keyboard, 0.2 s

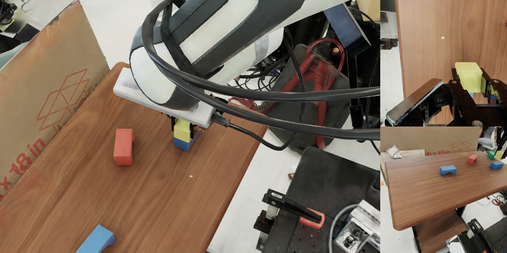R -8 628 470, -1 100 -2, -91 0 42, 29. Camera 707, 0 80 60, 100 0 0

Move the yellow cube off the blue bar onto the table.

> f9 s18 q3 x29
